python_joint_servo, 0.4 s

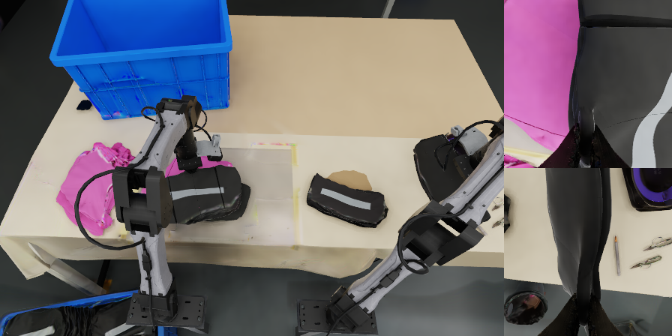R joints -45 121 139 -91 0 -61, 315 -540 249, 20 -21 -96, 25 -93 25, 9. L joints -6 119 108 -83 -1 66, 380 198 126, -7 2 -100, -95 -31 6, 9. Camera -91 -5 914, 52 2 -85, 4 -100 0
right.servo_j([-0.781, 2.113, 2.431, -1.591, 0.007, -1.069])
right.gripper.move(0.009)
left.servo_j([-0.097, 2.068, 1.889, -1.452, -0.011, 1.152])
left.gripper.move(0.009)

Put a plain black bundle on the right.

right.gripper.move(0.000)
left.servo_j([-0.246, 1.657, 1.834, -1.578, 0.007, 0.941])
left.gripper.move(0.000)
